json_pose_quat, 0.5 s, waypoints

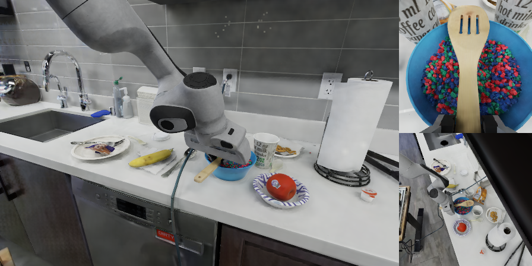R 600 -71 86, 43 6 -90, 12 -99 -1, 24. Camera 137 -371 400, 72 58 -38, 64 -77 1
{"arm": {"position": [0.600, -0.071, 0.086], "rotation": [0.019, -0.973, -0.057, -0.221], "gripper": 0.024}}

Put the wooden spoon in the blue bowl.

{"arm": {"position": [0.619, -0.075, 0.082], "rotation": [0.015, -0.971, -0.064, -0.229], "gripper": 0.013}}
